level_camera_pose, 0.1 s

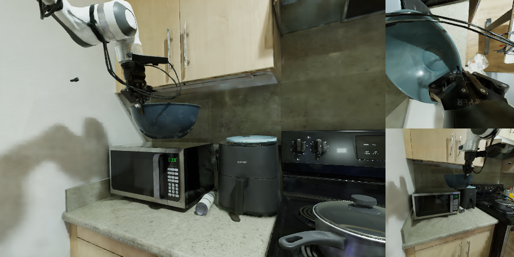R -179 -68 694, 14 97 19, -52 23 -82, 6. Camera 366, 0 0 100, 100 3 0
R455483423514597519448523418006

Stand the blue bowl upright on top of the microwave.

R457483438511597520455523414000
